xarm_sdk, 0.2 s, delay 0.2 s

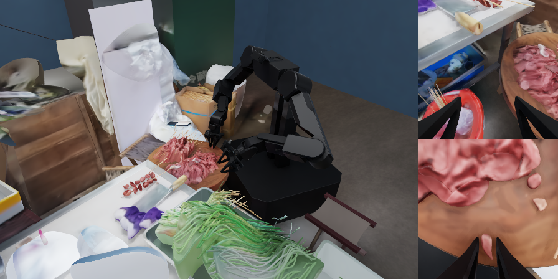R 285 -129 16, 25 19 -95, 61 -80 0, 21. L 391 265 190, 80 -15 -58, -19 -98 -1, 67. Camera 843 1303 1116, -29 -77 -56, -94 35 0
right.set_servo_cartesian([284.9, -129.2, 15.7, -180.0, -18.4, 37.3])
right.set_gripper_position(180)
left.set_servo_cartesian([391.3, 265.1, 190.1, -178.9, -54.8, -11.6])
left.set_gripper_position(572)

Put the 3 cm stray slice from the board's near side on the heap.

right.set_servo_cartesian([282.2, -129.8, 14.0, -180.0, -17.8, 37.3])
right.set_gripper_position(72)
left.set_servo_cartesian([391.1, 265.2, 190.0, -179.0, -54.8, -11.6])
left.set_gripper_position(580)
